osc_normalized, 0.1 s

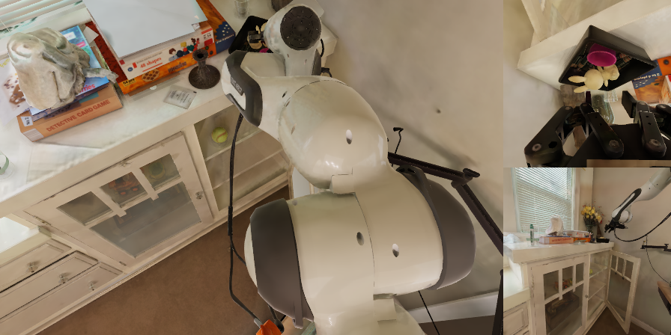R 611 -526 521, 55 -47 -69, 66 75 1, 50. Camera 176 13 1138, 31 -32 -90, -72 -69 0

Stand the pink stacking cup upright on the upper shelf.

[0.003, 0.001, 0.001, 0.000, 0.000, 0.000, -0.14]
